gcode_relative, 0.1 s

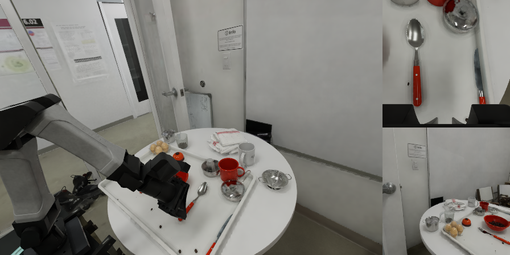R 312 -195 90, 52 -15 -84, 5 -98 21, 21. Camera 135 -518 575, 59 68 -44, 69 -70 -15

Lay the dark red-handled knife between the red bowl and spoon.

G91 G1 X-2.1 Y-9.8 Z-1.6 A-0.2 B0.3 C-0.1 S21.7
